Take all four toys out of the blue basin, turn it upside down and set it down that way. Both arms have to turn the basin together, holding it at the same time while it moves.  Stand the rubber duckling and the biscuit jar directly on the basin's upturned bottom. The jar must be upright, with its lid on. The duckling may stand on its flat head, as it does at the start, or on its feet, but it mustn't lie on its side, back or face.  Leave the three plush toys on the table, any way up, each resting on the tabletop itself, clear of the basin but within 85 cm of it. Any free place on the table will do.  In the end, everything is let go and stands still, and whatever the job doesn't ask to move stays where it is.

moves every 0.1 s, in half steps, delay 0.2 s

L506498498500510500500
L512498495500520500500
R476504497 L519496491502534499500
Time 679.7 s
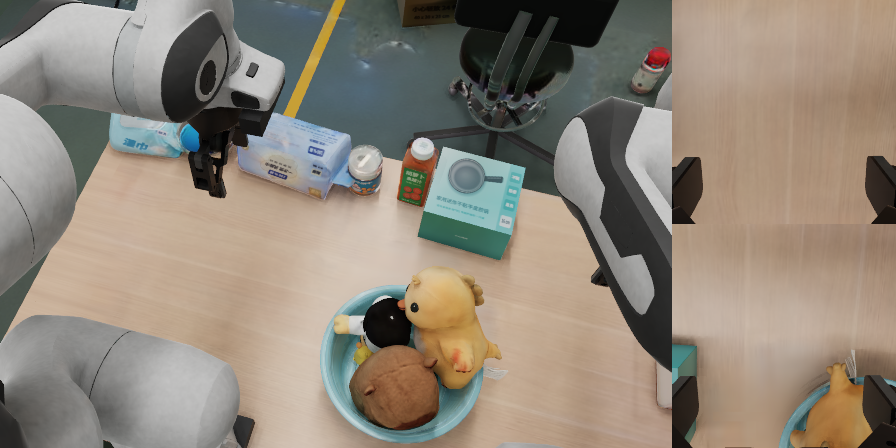C560 R583667334499600498477497403085e555581221 L463670367501600496476496403085e435580256

R451508495500502500500 L526494488502544499500
R424510492502504499500 L531492486503552500500
R404514488503506500500 L529490485503554500500
R399518482503508500500 L528490483503556500500
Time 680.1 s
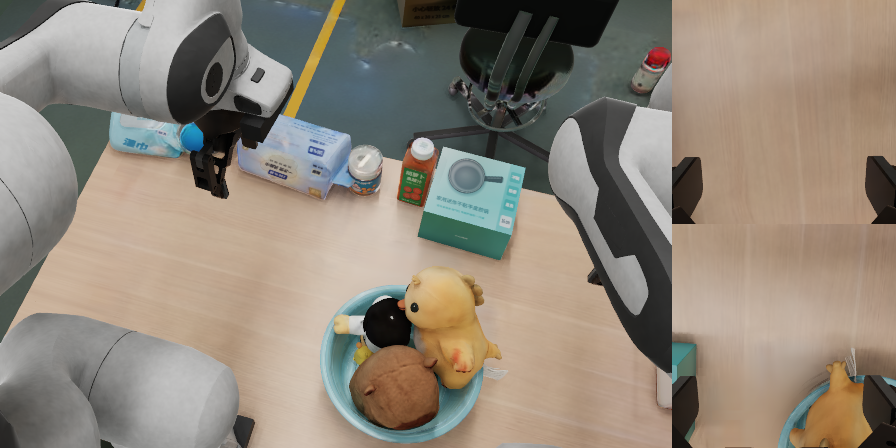C560 R580667334499600497477497403085e555582220 L466669366501600496462496408085e434580256

R401520478503508500500 L525490483503556500500
R404520475504508502500 L522490483503558500500
R407520475504508502500 L521490482503558500500
R408520477504510502500 L521490482503556500500
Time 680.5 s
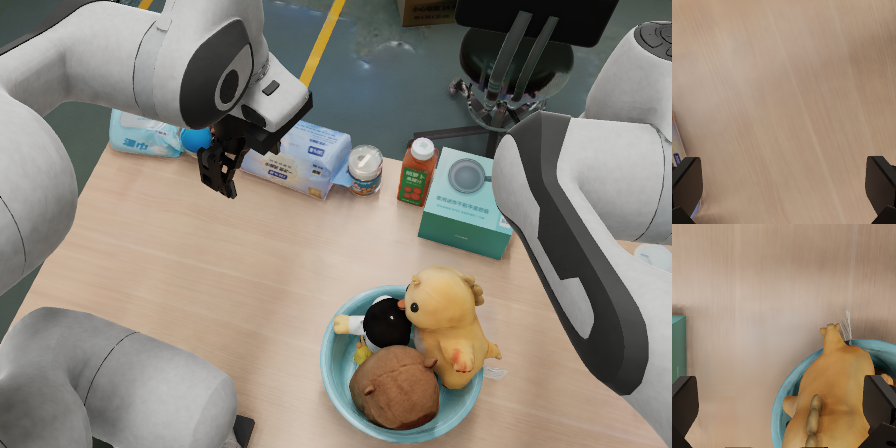C560 R566668334500600497476497403085e555583218 L472668365500600497439498421085e431581256

R409522478504510502500 L521492482503556500500
R437518483504508502500 L511494485501540502500
R444518485504506502500 L508494485501538502500
R448516487504506502500 L507496486501536502500
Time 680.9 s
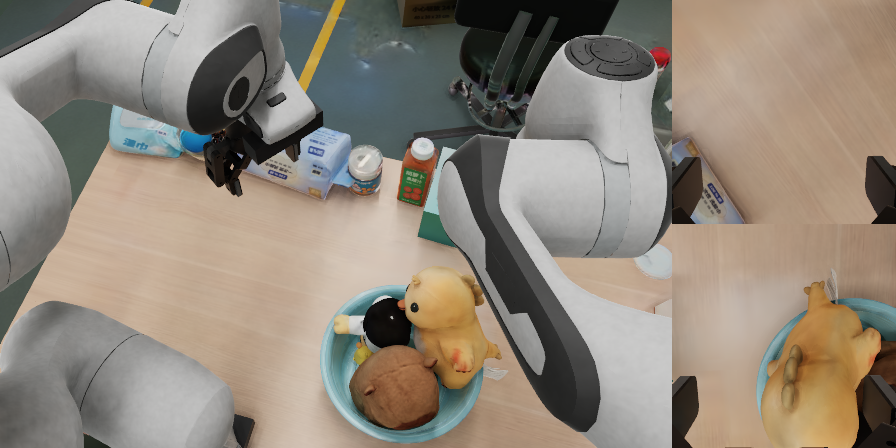C560 R553670332500600498473498404085e555584216 L476667363500600499420499440085e427581256

R448516487504508502500 L507496486501534502500
R457516487504506502500 L502496487501526502500
R463514488504506502500 L501496489501522502500
R468514488504506502500 L496496490501518502500
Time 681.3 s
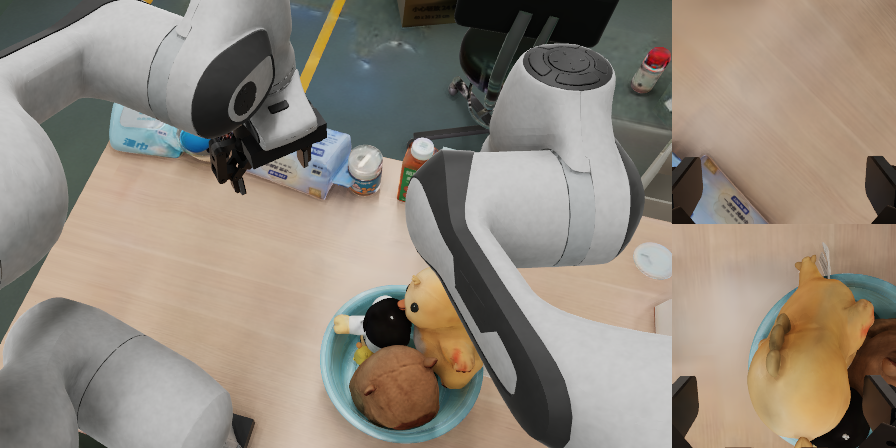C560 R546671331501600498472499404085e556584215 L479667362500600499412500453085e425581257

R472514490503506503500 L496498490500516500500
R474514488503506503500 L495498491500514500500
R475514490503506503500 L495498491500514500500
R475514490503506503500 L495498491501514502500
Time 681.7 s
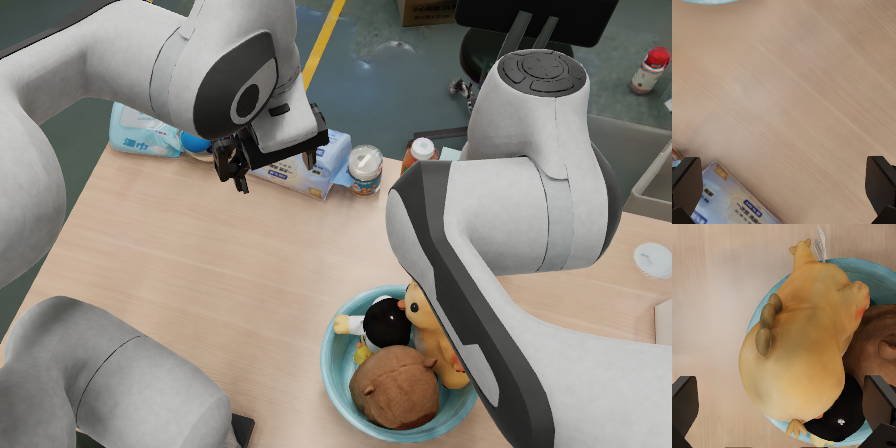C560 R541671331501600499471499404085e556585215 L480666361501600500409500459085e424582257

R475514490503506503500 L496498490501514502500
R478514490 L495498491500512503500
R485514492 L493500492500508503500
R491512492 L491500492500506503500
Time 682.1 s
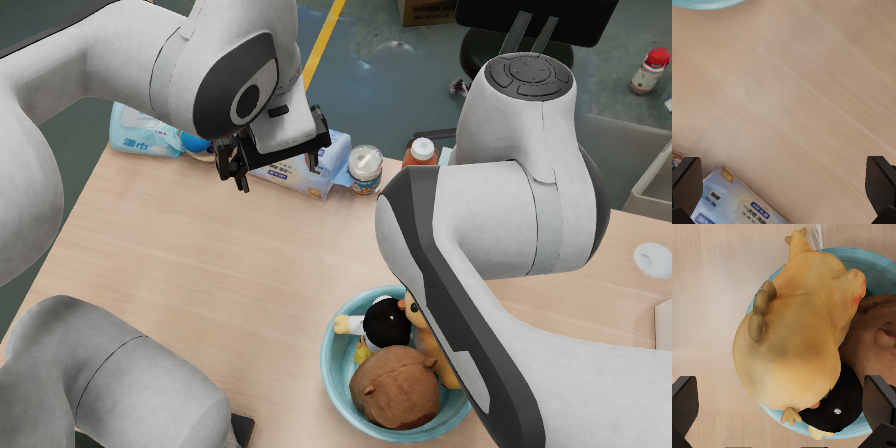C560 R539672331501600499470500405085e556585215 L481666361501600500407501463085e423582257

R493512492 L491500492
R493512492 L491500492
R493512492 L493500492
R495510491 L496500495
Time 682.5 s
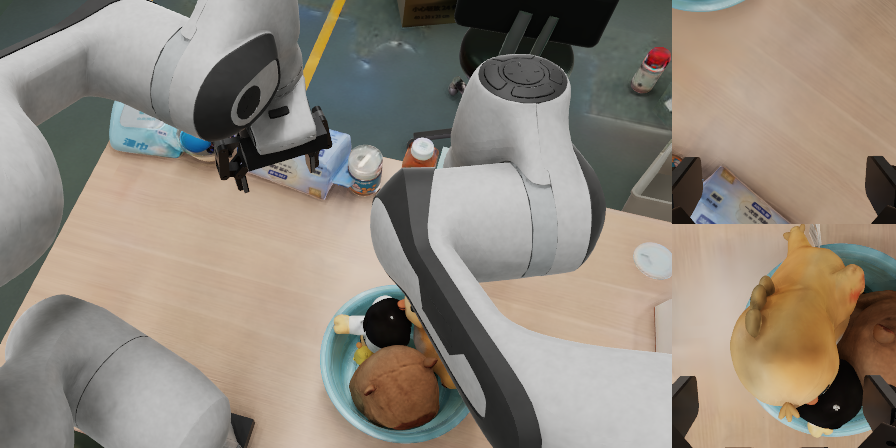C560 R538672331500600500470500405085e556585214 L480666361500600500406500465085e423582257

R498506494 L497500497
R499502496
hold
hold
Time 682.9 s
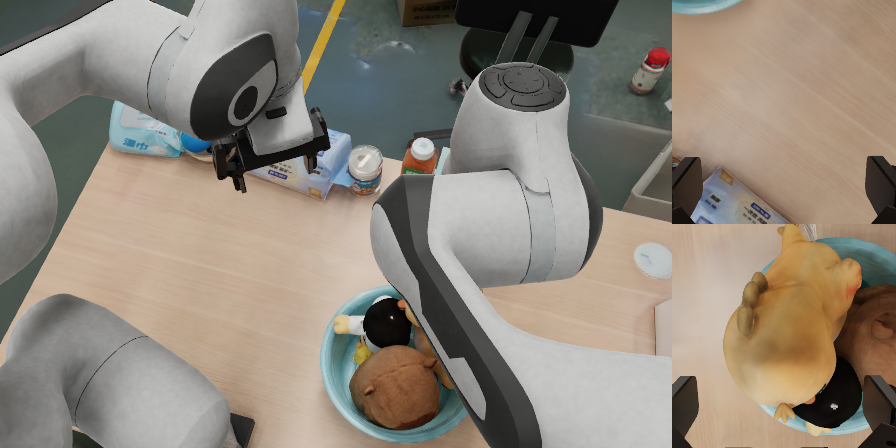C560 R537674330499600499468499405085e556585214 L480666360500600500406500466085e422582257

hold
hold
hold
hold
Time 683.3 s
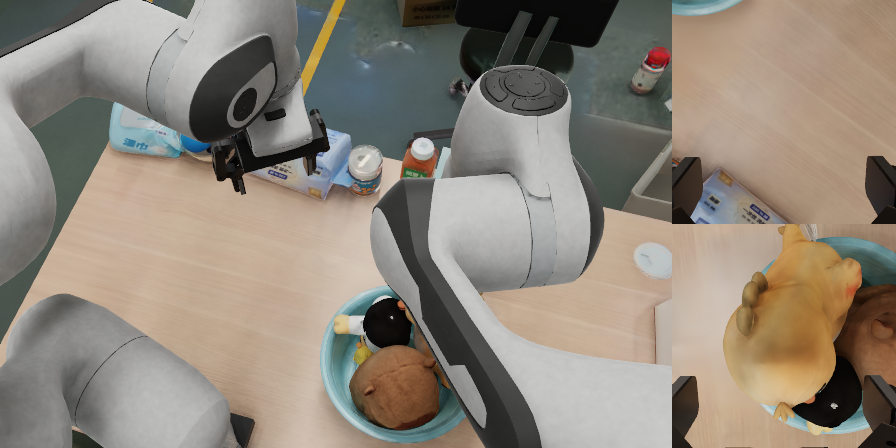C560 R537673330499600500468500405085e556585213 L480666360499600500406499466085e422582257

hold
R498522501
R497542503
R497562503
R495574504
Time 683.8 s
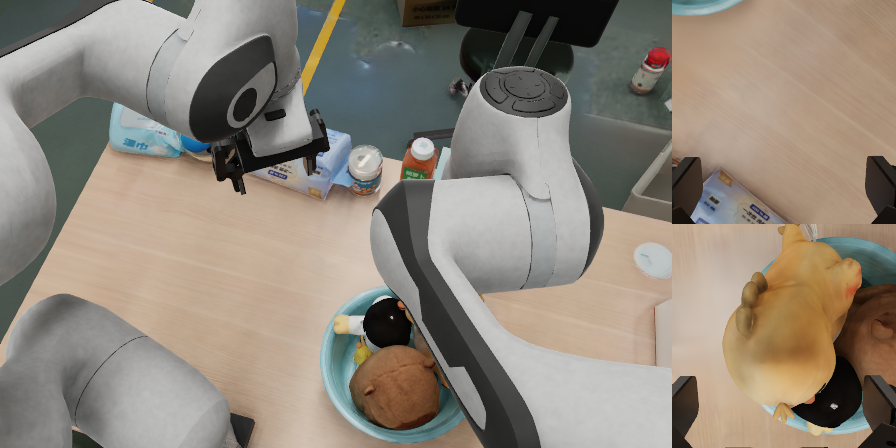C560 R537675330499600501468501405085e556585213 L480666360499600500406499466085e422582257

R495558504
R492556507
R491550508
R489548509
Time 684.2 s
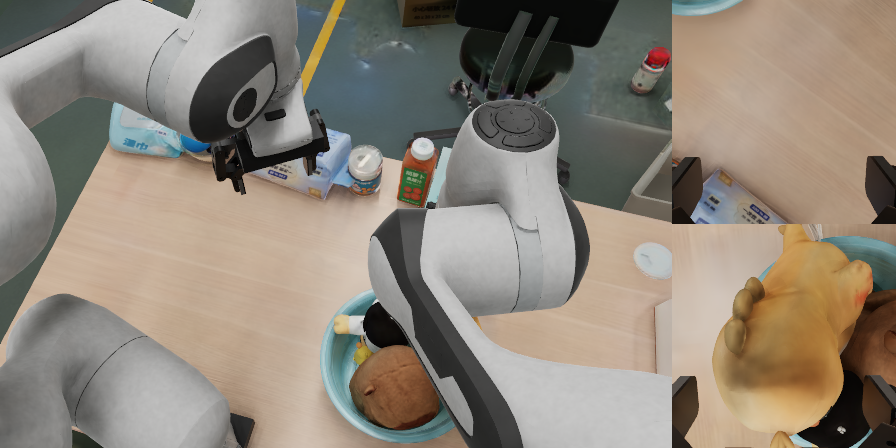C560 R538682329500600502467502405085e556585214 L480666360499600500406499466085e422582257

R490540506
R490536506
R490530506
R490530506
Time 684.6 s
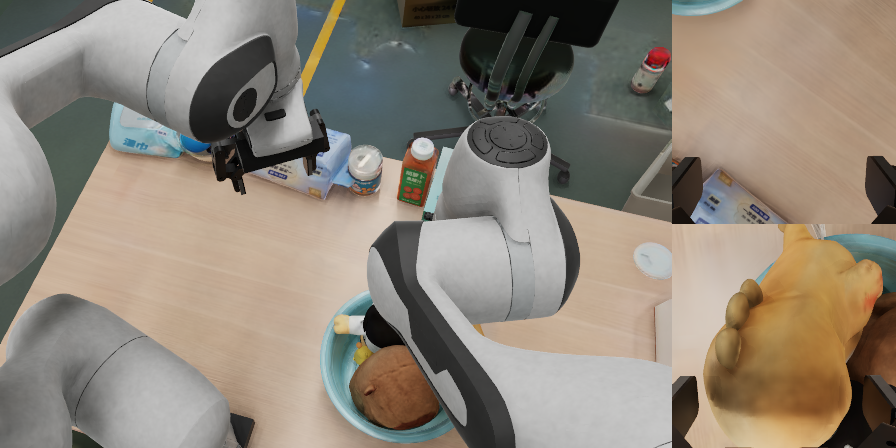C560 R538688329500600502467502405085e555583217 L480666360499600500406499466085e422582257

R490530506
R490530506
R491530505
R488526505
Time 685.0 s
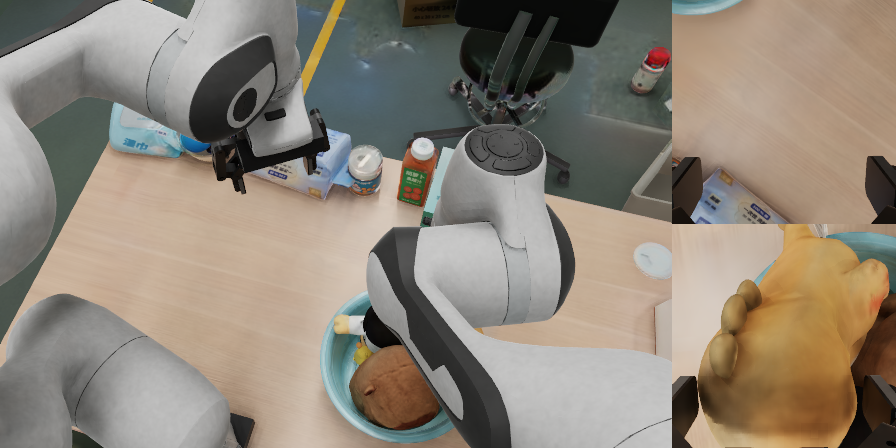C560 R538691329500600502467502406085e555582219 L480666360500600500406500466085e422582257

R490520504
R490518504496496501500e491488529
R489514502496496501500e491488526
R491514502494496500500
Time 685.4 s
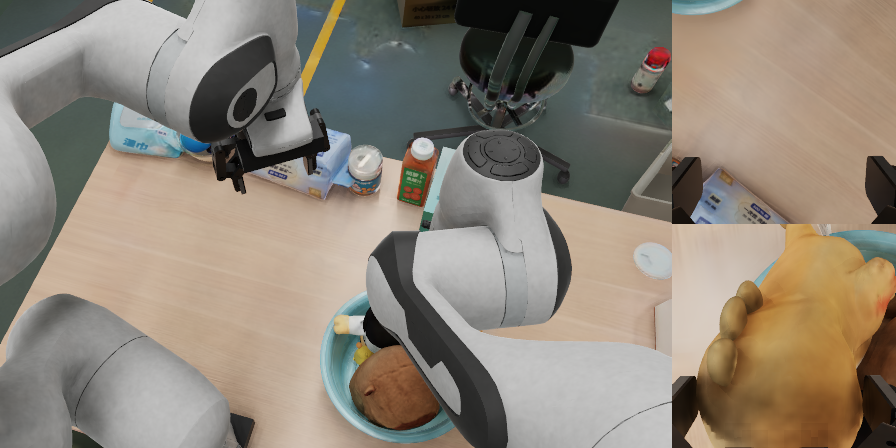C560 R538693330500600502467502406085e555581220 L480666360500600500406500466085e422582257

R495512504494498500500
R497512505
R498510507
R497508505
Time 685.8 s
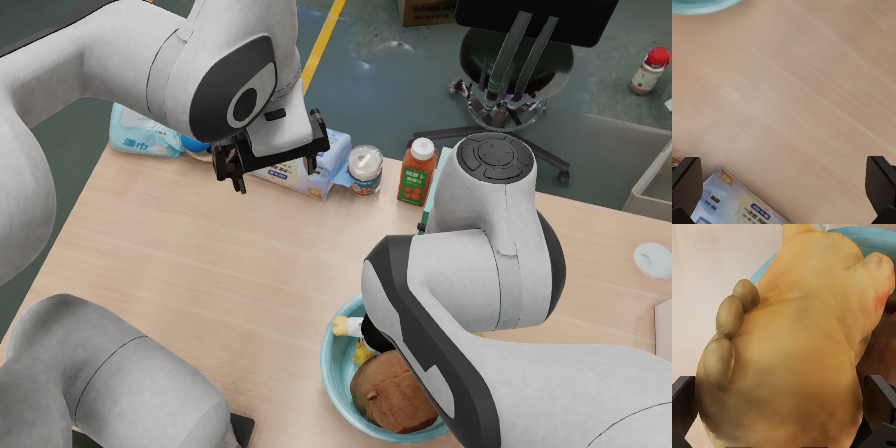C560 R537693329501600502468502405085e555581221 L480666360500600500406500466085e422582257

R498504504
R498502504
hold
hold
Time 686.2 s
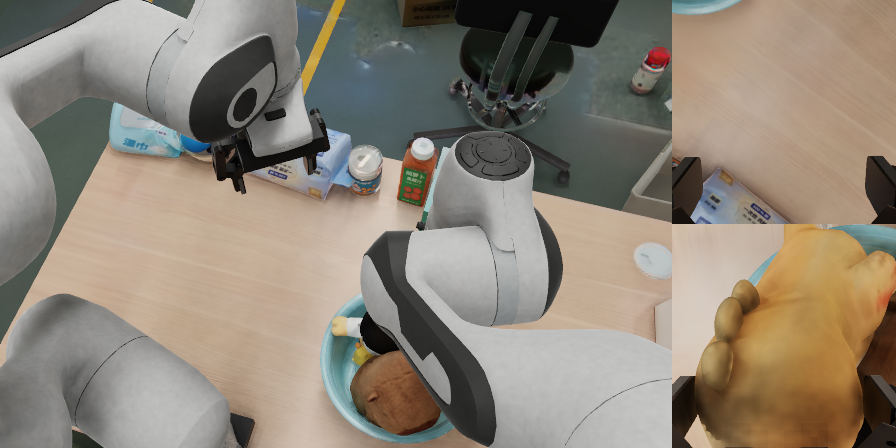C560 R537695330500600500467501405085e554580223 L480666360500600500406500466085e422582257

R500496500
R500494500
R502494499
R502494499
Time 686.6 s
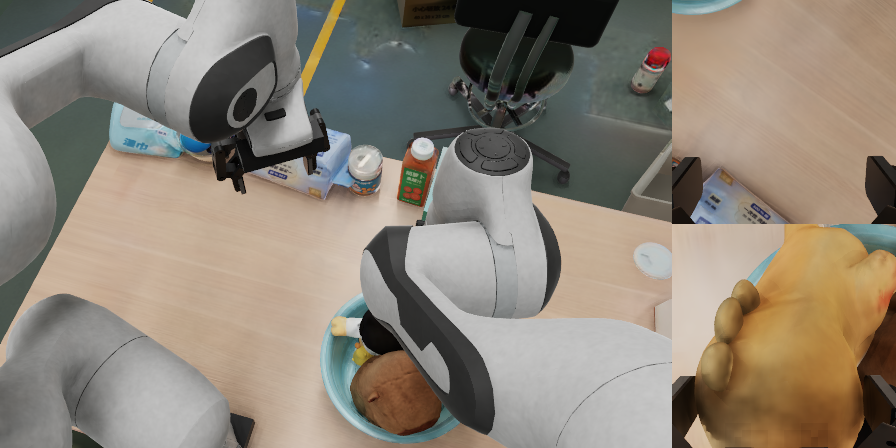C560 R536695330500600499468499405085e554580225 L480666360500600500406500466085e422582257

R502494499
R502494499
R502494499501500502460
R502494499501500502460
R502494499501500502460
R502496496500500500460
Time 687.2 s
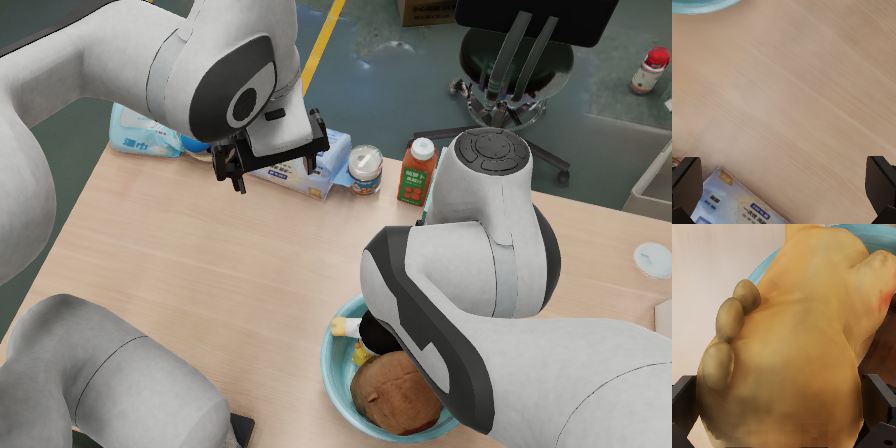C560 R536695330500600500468500405079e554580225 L480666360500600500406500466085e422582257

R502496496500500500460
R503498497500500500460
R502498499
hold
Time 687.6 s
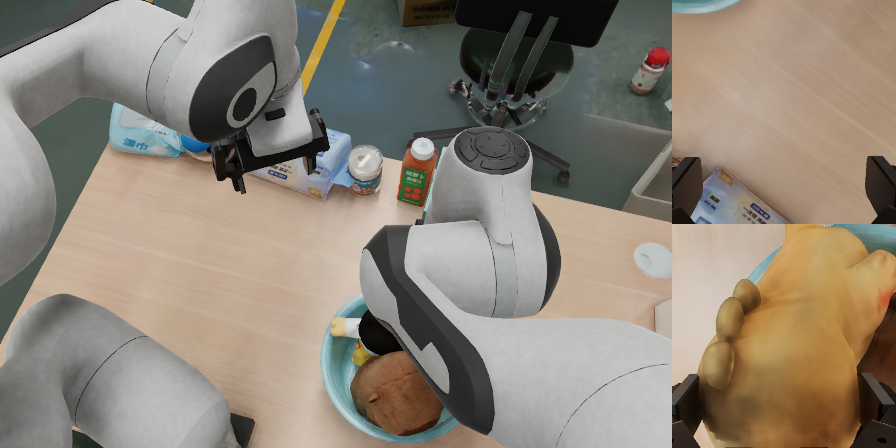C560 R536695330500600500469500405076e554580225 L480666360500600500406500466085e422582257

hold
hold
R502472499
R502444499
R500402500
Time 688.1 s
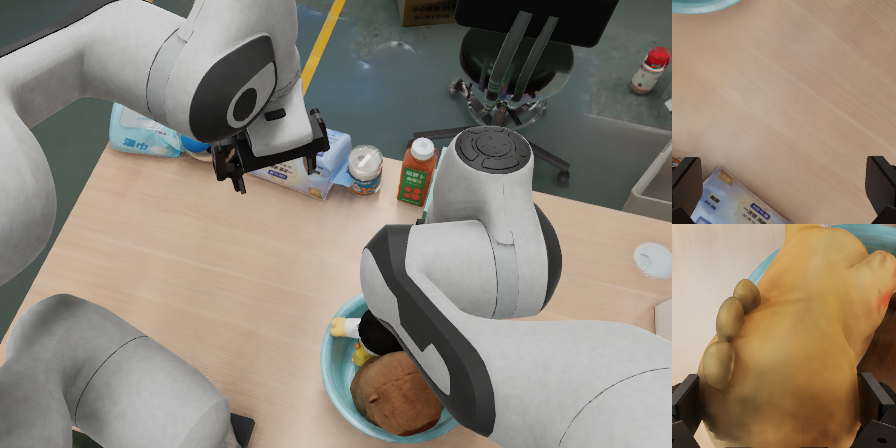C560 R536694330500600499469499405076e554580224 L480666360500600500406500466085e422582257

R498368504
R501348507506498498490
R505340509506500495490
R511342509505500493490
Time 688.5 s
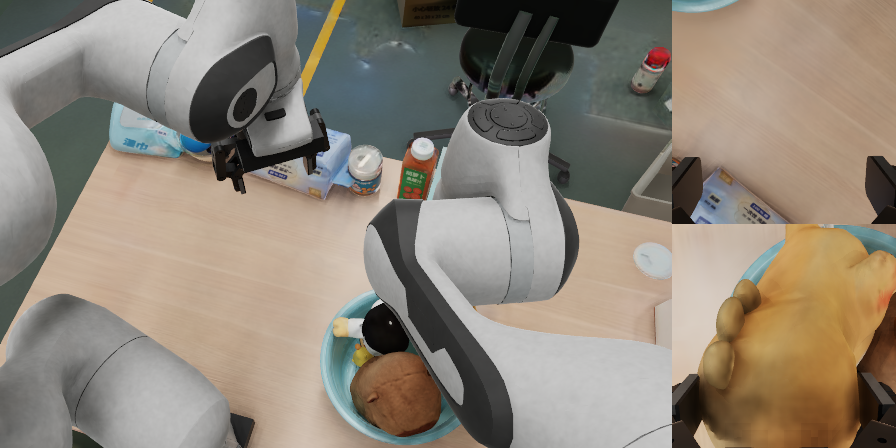C560 R535682329497600498468497405076e555583217 L480666360500600500406500466085e422582257

R512348511502502493490
R513368512502502493490
R513386515500504494490
R514428517499504493490
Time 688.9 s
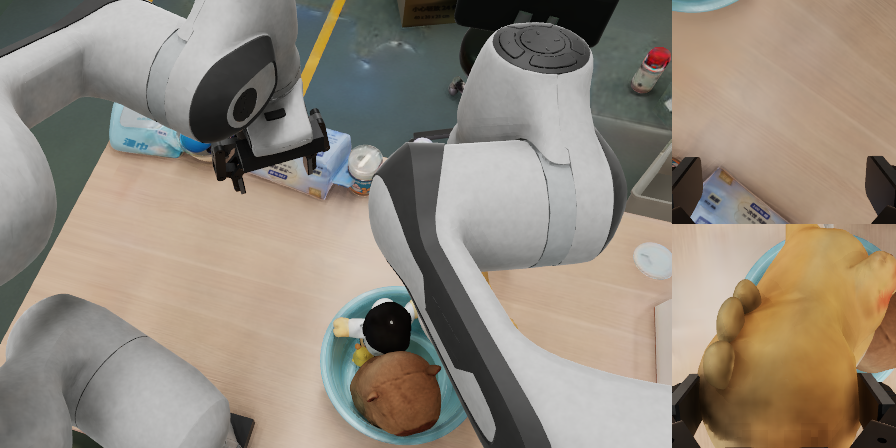C560 R535659328497600500470499405075e555588210 L480666360500600500406500466085e422582257

R514462517499504493490
R514488517498504491490
R514502517498504491490
R514504517498504491490
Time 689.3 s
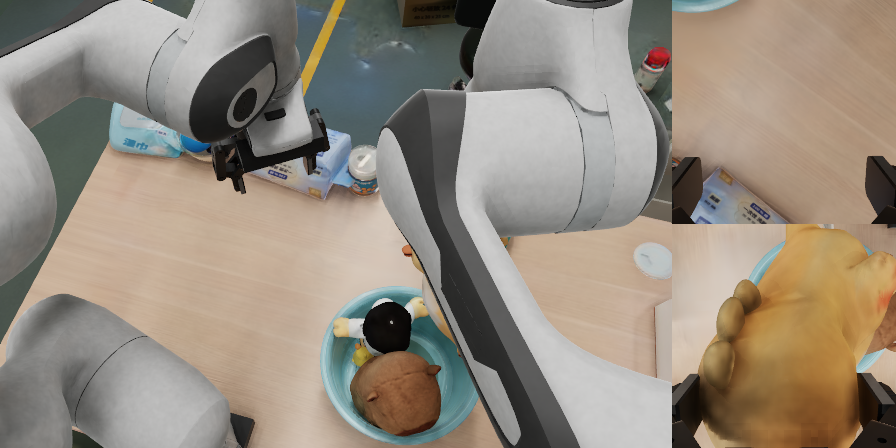C560 R535647328496600501470500405075e555588209 L480666360500600500406500466085e422582257

R513502518498504491490
R509502516498504494490
R502502514
R498500513
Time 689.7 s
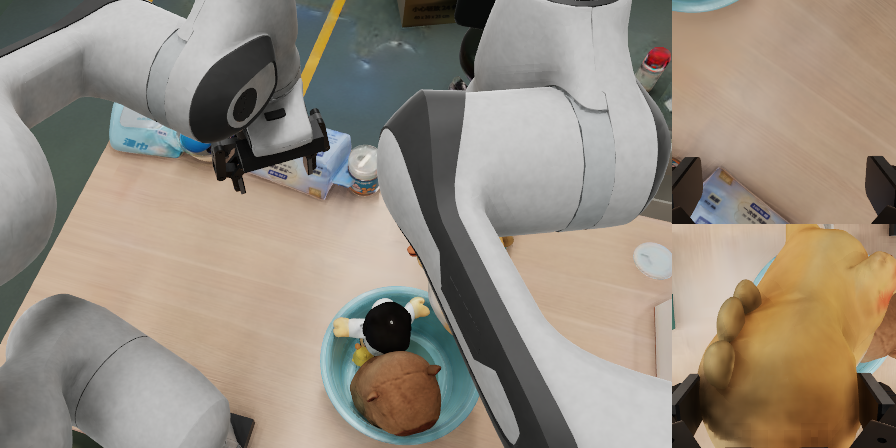C560 R536647328499600501470500405075e555588209 L480666360500600500406500466085e422582257

R495500510
R495500507
hold
hold
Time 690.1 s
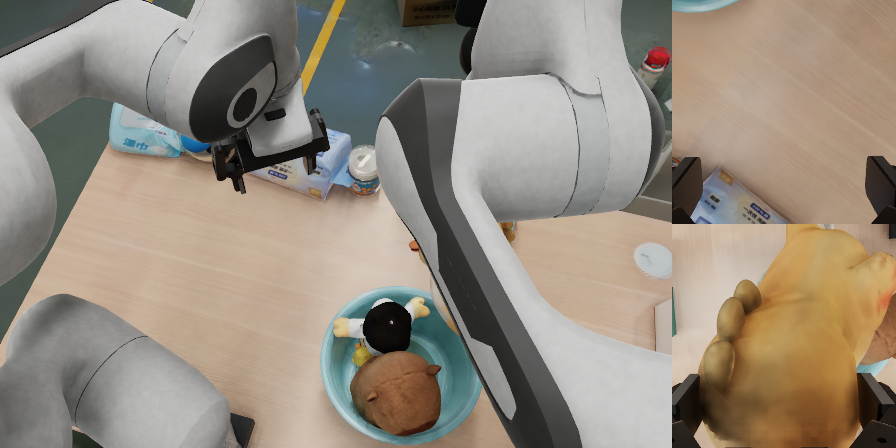C560 R537647330500600499469499405075e555587212 L480666360500600500406500466085e422582257

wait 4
R502500496
R502500496
R521500503502490499490
R542500511502480499490
R564500521501466502490
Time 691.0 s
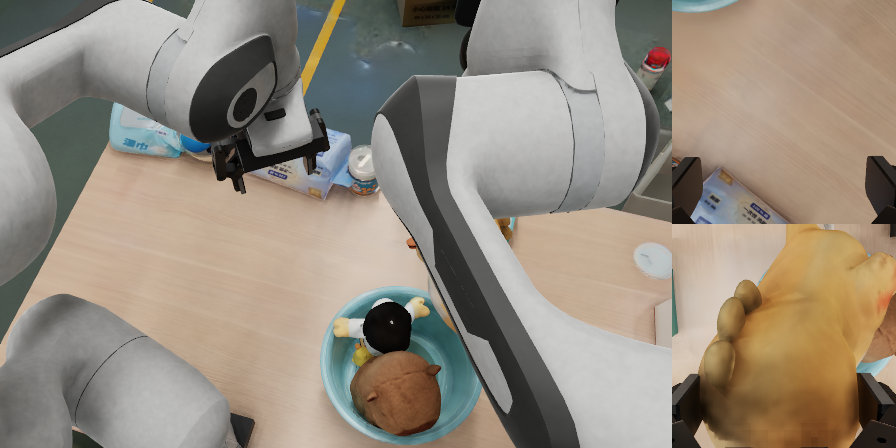C560 R536647331500600499469499405075e555586213 L480666360500600500406500466085e422582257

R580502528500456503490
R588506534498450504490
R590512539497448505490
R585514540495448504490
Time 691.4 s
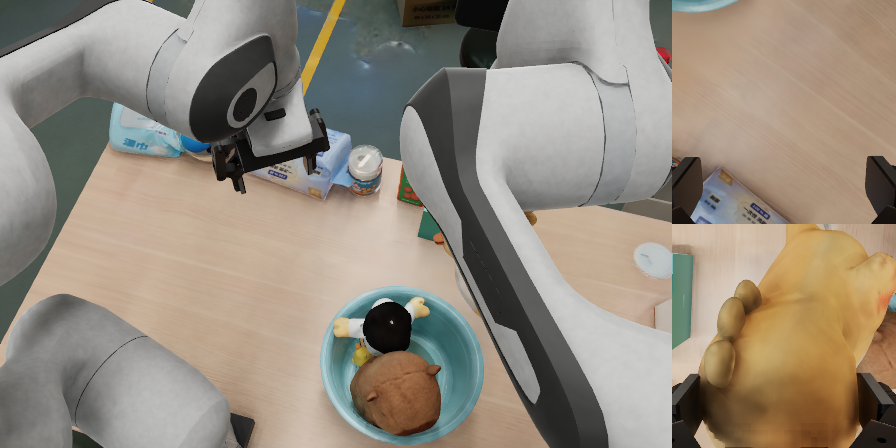C560 R545645333502600502482502402075e556585213 L480666360500600500406500466085e422582257

R584516541495448504490
R581514544495446504490
R579512545495446504490
R578512549494444502490
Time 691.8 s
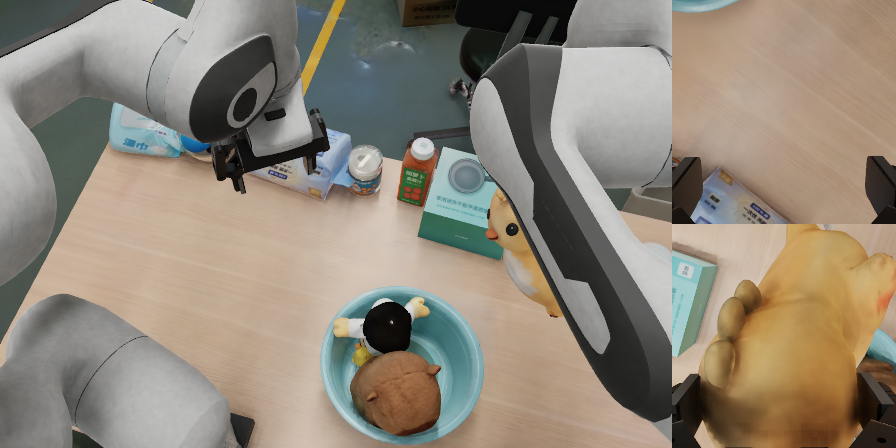C560 R559646338502600502506502400075e559583217 L480666360500600500406500466085e422582257

R577512552494444502490
R573518556494444502490
R571522557494444502490
R568528560494444502490
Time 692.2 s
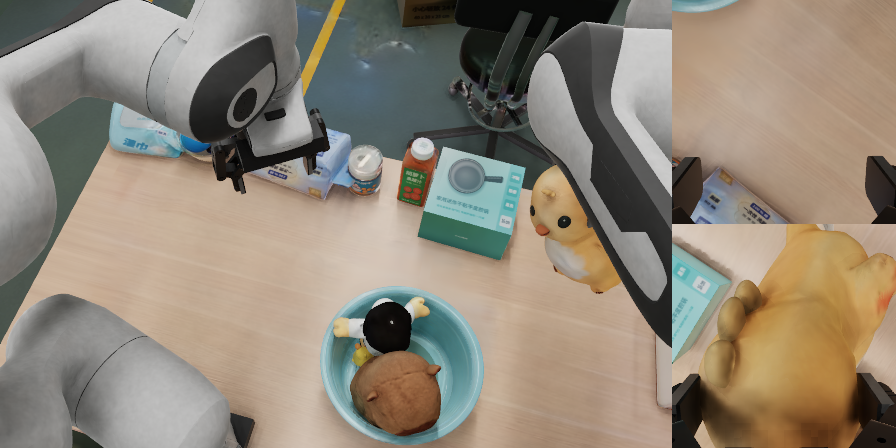C560 R573647343502600502531502405075e562580222 L480666360500600500406500466085e422582257

R568532563494444502490
R567536564495444504490
R565540565494444502490
R565544565494444502490
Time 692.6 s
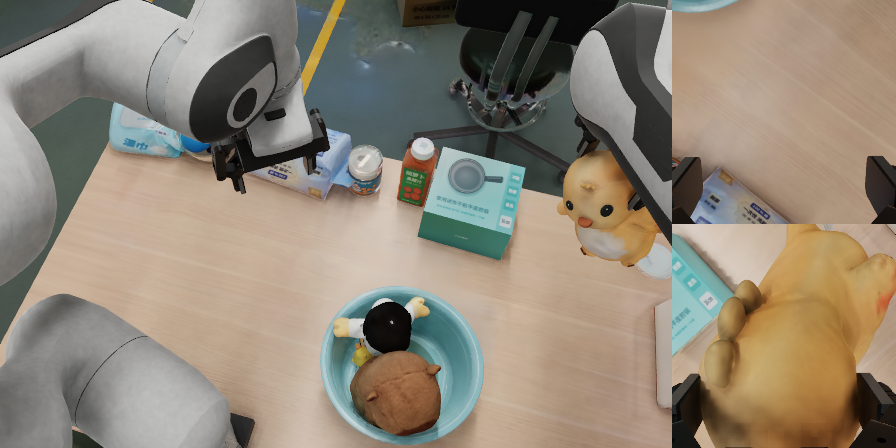C560 R584651350501600502554501416075e566577231 L480666360500600500406500466085e422582257

R562548565496446501490
R559550568496446501490
R559552568496446501490
R558556569496446501490
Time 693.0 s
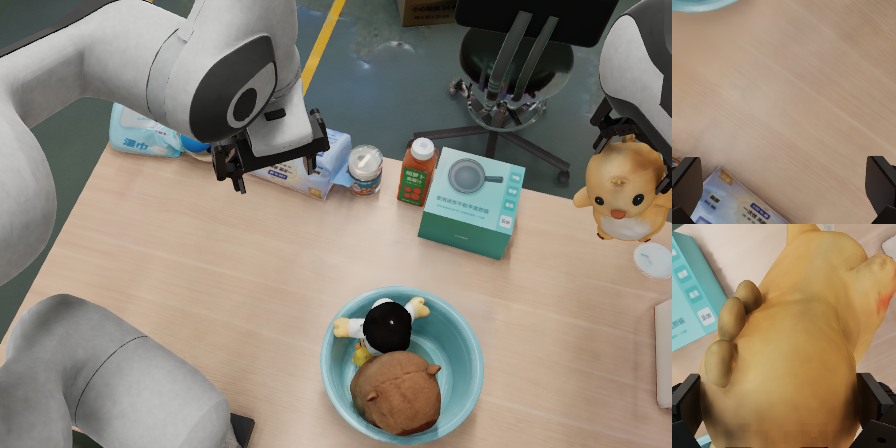C560 R594656358500600502573501432075e569574241 L480666360500600500406500466085e422582257

R559558568494446500490
R553564563496446501490
R547570560496444501490
R536578551497456503490
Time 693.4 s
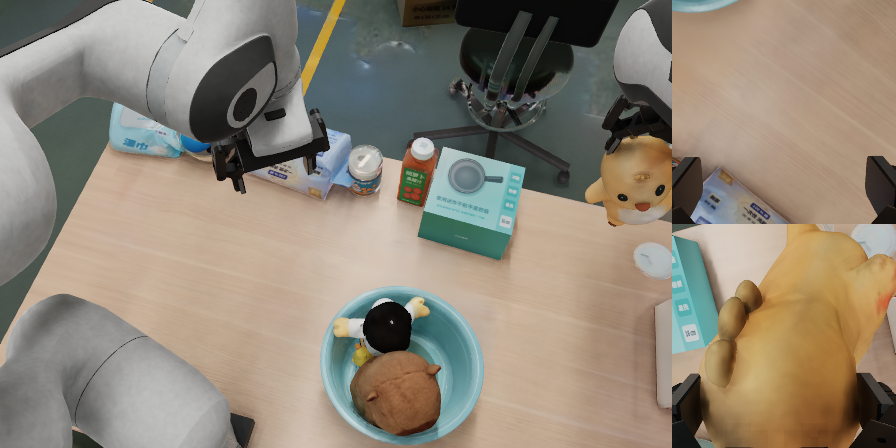C560 R604663366501600501588500453075e571573252 L480666360500600500406500466085e422582257

R528582544497468503490
R516590534498482504490
R507596526498488507490
R498600515498492507490
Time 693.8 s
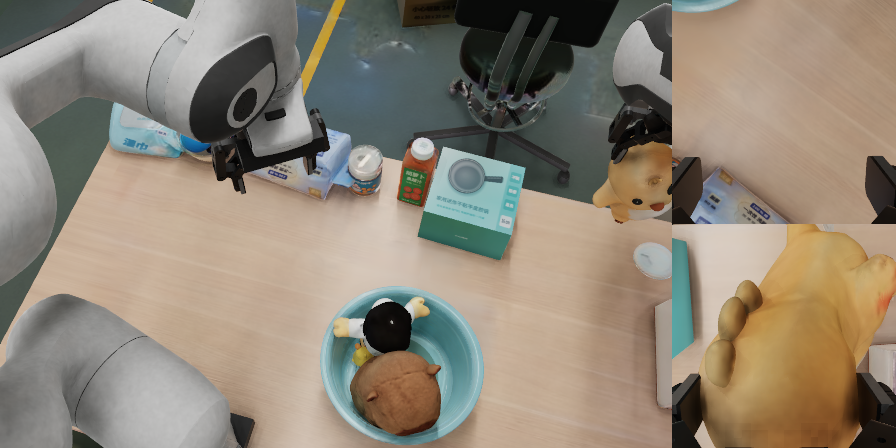C560 R611674372503600500596498471075e572573263 L480666360500600500406500466085e422582257

R493606504500494506490
R489608494500496506490
R487608485500496506490
R484598466500496506490
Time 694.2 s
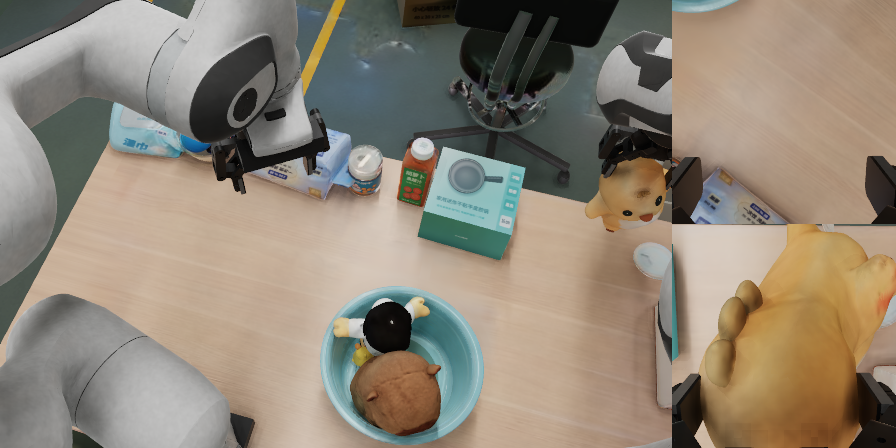C560 R612686374503600500596497474075e572575272 L480666360500600500406500466085e422582257

R482590452500498506490
R479580436501498507490
R476574428501498507490
R477574425502498506490
